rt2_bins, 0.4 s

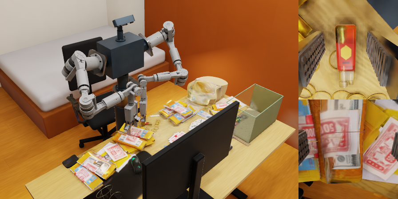R 331 -224 143, 0 0 -100, 39 -92 0, 79. L 199 -18 19, 0 0 -100, -68 73 0, 45. Camera 1405 -1048 1299, -61 55 -56, 67 74 0

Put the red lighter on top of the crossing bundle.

0 128 128 128 128 128 128 0 128 128 128 128 128 128 147
